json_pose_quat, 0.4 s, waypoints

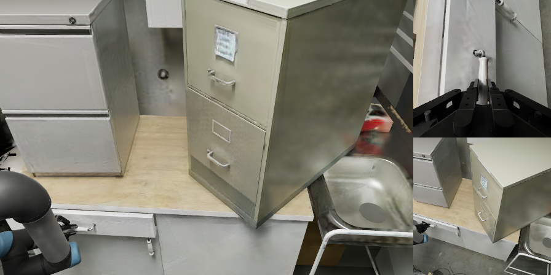R 556 259 -77, 68 -39 -62, -67 1 -74, 12. Camera -208 -288 976, 79 3 -61, 4 -100 0
{"arm": {"position": [0.556, 0.259, -0.077], "rotation": [0.156, -0.572, 0.694, -0.408], "gripper": 0.012}}

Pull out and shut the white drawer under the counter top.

{"arm": {"position": [0.498, 0.260, -0.077], "rotation": [0.155, -0.572, 0.694, -0.409], "gripper": 0.000}}
